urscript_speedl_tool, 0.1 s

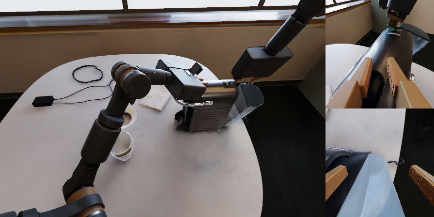R 297 383 447, -10 97 21, 98 6 20, 72. L 132 341 403, 80 44 41, 46 -1 -89, 16. Base. Head 0 50. Camera 593, 0 77 64, 100 0 0

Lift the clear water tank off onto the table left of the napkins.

speedl(in_tool([0.000, 0.000, 0.000, 0.04, 0.00, -0.07]), a=5) # right
rq_move(0) # right
speedl(in_tool([0.025, 0.003, -0.007, 0.01, 0.20, 0.01]), a=5) # left
rq_move(198) # left
set_base([0.000, 0.000, 0.00])
set_head([0.00, 0.00])
